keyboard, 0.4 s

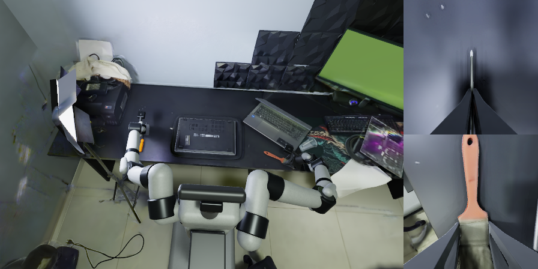R 514 1176 535, -43 87 25, 50 0 86, 36. L -349 1177 748, 3 86 51, 100 0 -5, 3. Camera 1191, 1 85 52, 100 -1 0

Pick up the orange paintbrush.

R> s1 x36 L> x3
